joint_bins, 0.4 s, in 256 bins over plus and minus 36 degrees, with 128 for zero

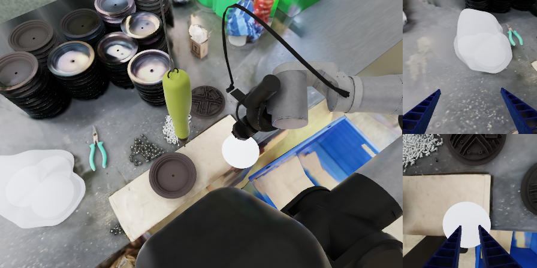R joints 39 -105 -53 -138 -96 69 -42, 288 -312 92, 29 4 -96, 2 -100 -4, 30. L joints 46 67 58 -123 109 50 118, 343 416 157, 76 -31 -57, -38 -93 0, 103. Camera 120 -27 746, 33 -25 -91, -60 -80 0

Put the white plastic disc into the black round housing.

140 180 138 145 99 126 86 74 128 128 128 128 128 128 128 255
